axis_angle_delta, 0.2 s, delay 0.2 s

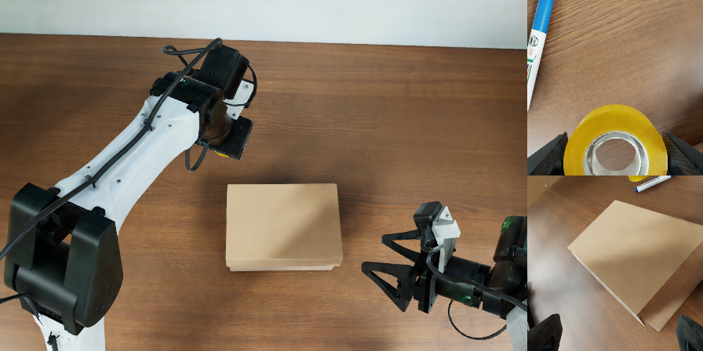R 213 -175 184, 39 80 -45, 70 -58 -43, 72. L 436 69 116, 30 -12 -95, -35 -94 1, 55. Camera 58 6 811, 40 -1 -91, 3 -100 2

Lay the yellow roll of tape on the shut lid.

right position: -0.1 -0.3 0.0; rotation: 0.68 0.59 -0.43 13.1; gripper: 7.0
left position: -3.6 -2.3 5.6; rotation: -0.33 -0.93 0.13 3.1; gripper: 1.4
